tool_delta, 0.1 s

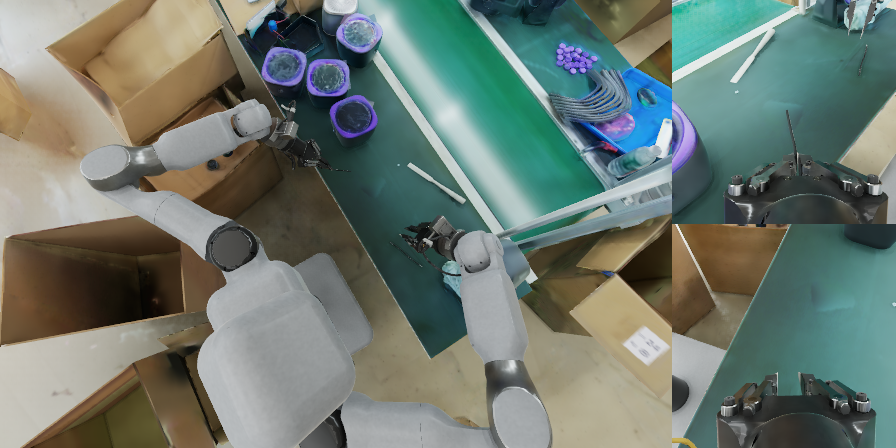R 210 1037 212, -40 86 32, 63 0 78, 23. L -18 1029 418, 68 71 -18, -29 4 -96, 3. Camera 1133, 0 97 22, 100 0 0

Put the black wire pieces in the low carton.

R441482483500496501501 L456492465522504479497
